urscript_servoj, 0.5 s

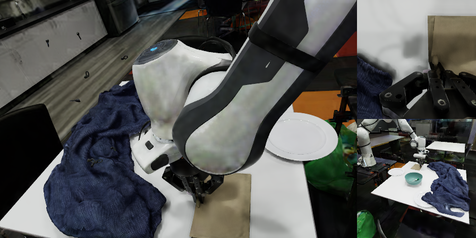R joints 53 46 -30 -107 37 143 -91, 565 251 20, -1 0 -100, -100 0 1, 9. Camera 433 530 465, 34 -74 -59, -94 -26 -22
servoj([0.9274, 0.8026, -0.5193, -1.8736, 0.6439, 2.4994, -1.5837])
rq_move(230)

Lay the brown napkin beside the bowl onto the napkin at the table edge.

servoj([0.9331, 0.8058, -0.5242, -1.8727, 0.6455, 2.5002, -1.5819])
rq_move(127)
